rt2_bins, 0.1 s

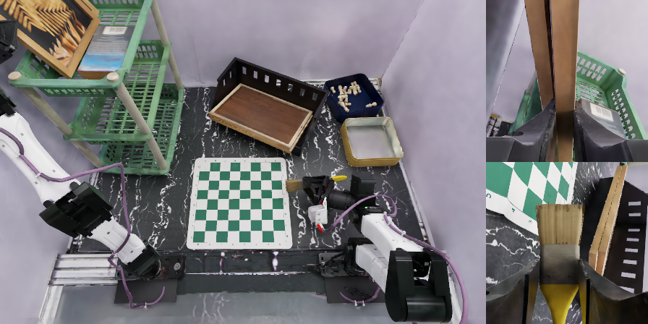R 229 -178 85, 37 87 -33, 44 14 89, 37. L 400 528 553, 98 6 19, -4 -89 46, 14. Camera -183 15 948, 50 1 -86, -1 -100 -2

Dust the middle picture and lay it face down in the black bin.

0 128 128 128 128 128 128 255 123 126 138 128 122 129 255
